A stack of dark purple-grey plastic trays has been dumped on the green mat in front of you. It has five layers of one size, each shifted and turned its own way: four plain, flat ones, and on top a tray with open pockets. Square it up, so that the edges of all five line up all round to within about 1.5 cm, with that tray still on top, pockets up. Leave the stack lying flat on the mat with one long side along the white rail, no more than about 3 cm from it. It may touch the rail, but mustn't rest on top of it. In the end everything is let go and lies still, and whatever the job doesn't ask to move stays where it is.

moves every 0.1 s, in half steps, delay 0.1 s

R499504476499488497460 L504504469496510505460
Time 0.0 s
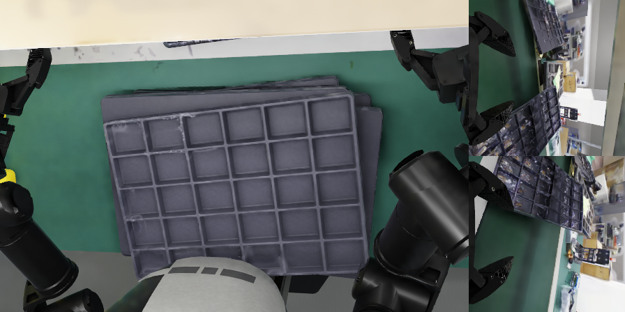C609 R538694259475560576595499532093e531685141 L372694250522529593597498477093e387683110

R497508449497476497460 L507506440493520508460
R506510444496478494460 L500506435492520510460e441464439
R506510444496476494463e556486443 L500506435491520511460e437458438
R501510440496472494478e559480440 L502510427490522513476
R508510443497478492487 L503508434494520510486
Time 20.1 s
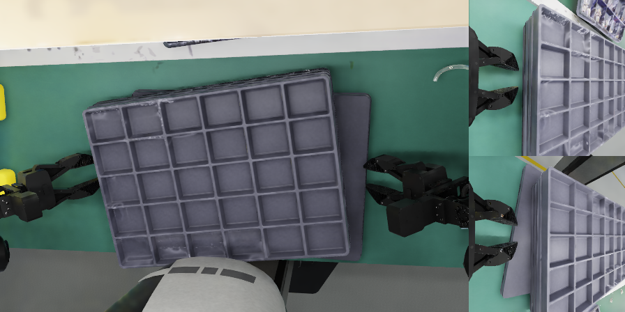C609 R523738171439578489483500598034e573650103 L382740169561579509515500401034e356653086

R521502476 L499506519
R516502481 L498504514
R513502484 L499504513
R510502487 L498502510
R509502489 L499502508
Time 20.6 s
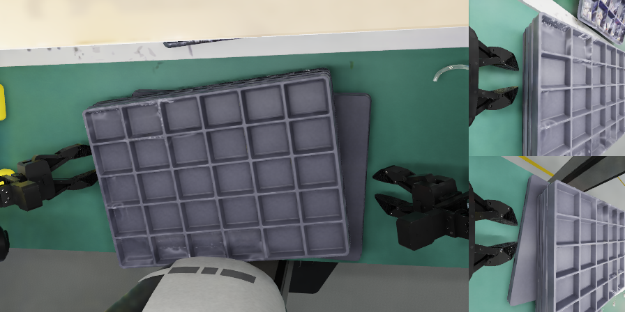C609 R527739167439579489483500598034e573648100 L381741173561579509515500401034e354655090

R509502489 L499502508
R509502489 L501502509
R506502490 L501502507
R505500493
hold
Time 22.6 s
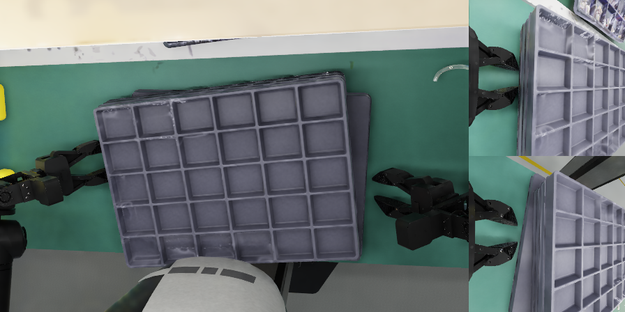C609 R526744165439578489483500599034e572649100 L391744174560579509515500401034e357658090

R493500501 L540498497
R495500502 L528498496
R488498502 L522496498
R481498503 L520496499
R480496502 L520496499
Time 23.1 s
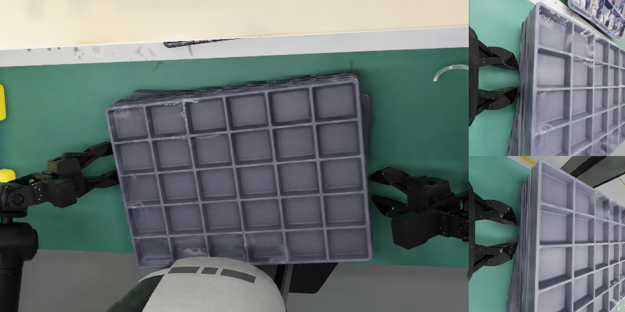C609 R525744165440579489483501599034e572650100 L396744174560579509515500401034e359658088

R480496502 L520494499
R482484501 L520484499
R483472500 L519474497
R483476500 L518476499
R483486500 L517484500
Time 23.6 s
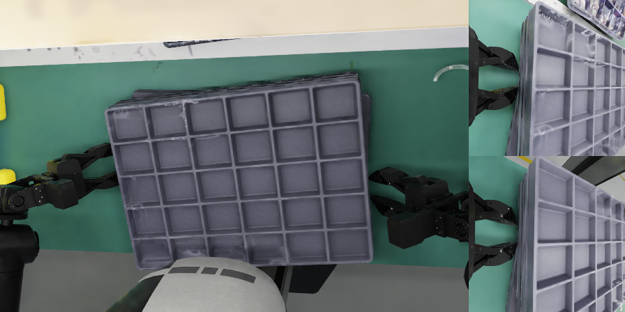C609 R525742165441580489484501599034e571649098 L396742173559580509516500401034e359658088

R483490500 L519490501
R482490501 L519490501
R482490501 L520490499
R483492500 L520490499
R483490500 L519490501
R483490500 L519490501
R482490486502504505500 L521490506502506496500
R482492471502508505500 L523490512502512496500
R480492459501510503500 L524492514502516494500
R480490459501510503500 L525494512502516494500
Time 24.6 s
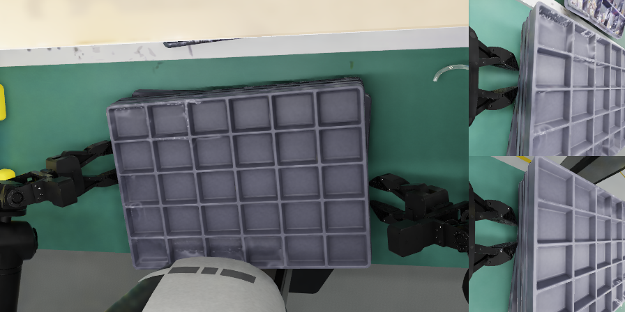C609 R524743160441580493490501599034e569647093 L397742175559580506511500401034e358659090

R479490461502510505500 L527492513502514496500
R481490462502510505500 L527492513502516496500
R481498477502504505500 L523502507500510494500
R481506492 L520510499500506494500
R507506499 L496508500
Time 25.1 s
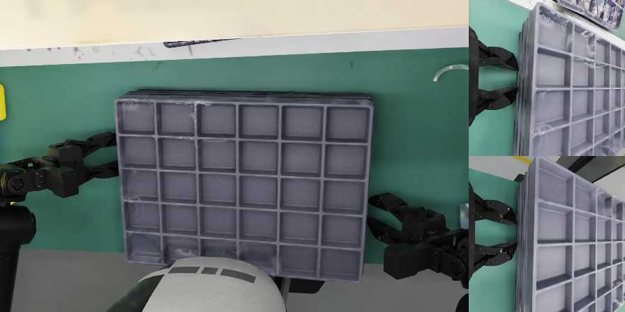C609 R524744153440580497497501600034e564642085 L398743178560580501503499400034e355660095

R530500495 L471502508
R533492483500512500500 L464494481502490501500
R528492468498524495500 L466490451500476504500
R514486460499526497500 L482486432498474504500
R508494460498524495500 L489492431498476506500
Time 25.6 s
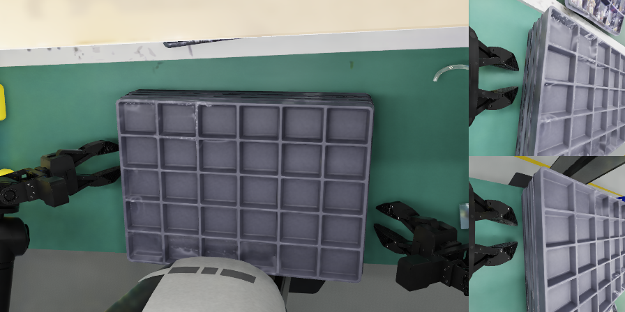C609 R529742148440579505509500600034e561638080 L393742171560580508513500401034e358656087

R501500460497524492500 L497498428500476506500
R497500464498522495500 L501500434498480506500
R497500464498522495500 L500500431496480505500
R500502463496522494500 L499500433497478507500
R497500466496520494500 L501502434497480507500
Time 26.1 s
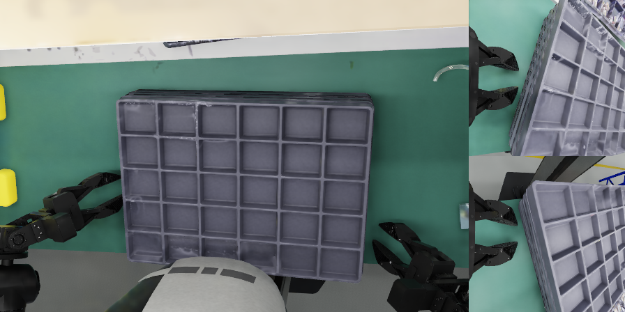C609 R529742139446583516529501596034e550630070 L393742154553583517531499405034e370645070

R498502467496522494500 L501500434498480506500
R498502462496524494500e483448482 L501500429498478506500
R497502464496520494500e502442490 L500500431497478507500e530430463
R493500458496518494500 L501498434497480507500e518424471
R493500458496522494500 L505500424496480505500
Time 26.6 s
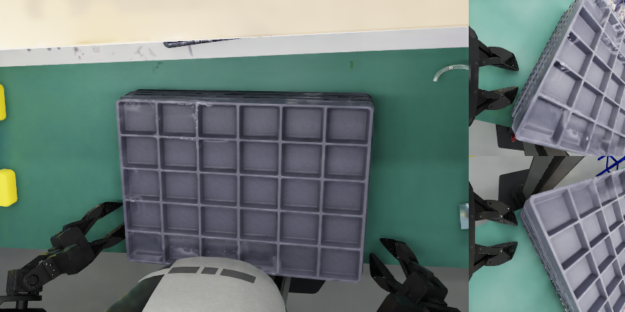C609 R530743132455586524547500588034e543621065 L392743138544586525548500412034e380631059

R494502461495522496500e494454493 L505502431496480505500
R495502465498522495500e509452499 L505502429496480505500e512432486
R491502458495520496500 L504500426496478505500e499426491
R491502458495520496500 L508502423492482503500
R476508490497510497500e507484503 L525508465495490502500
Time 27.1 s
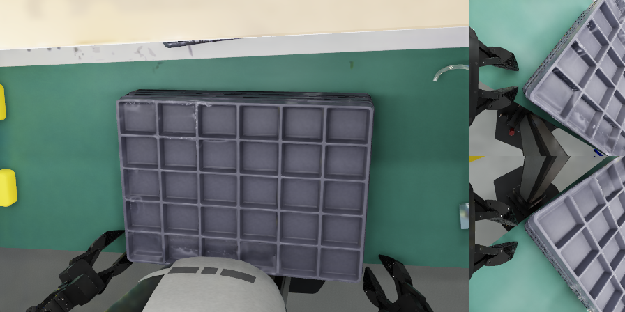C609 R529743122465589530564500577034e540612063 L393743121535589529563500423034e384617056

R456514512e530498510 L543512507e481498505
R452506523 L541508527e459502509
R466502519 L533500520
R484500528e536506513 L516498519
R490500535e546508519 L504498528e475508507
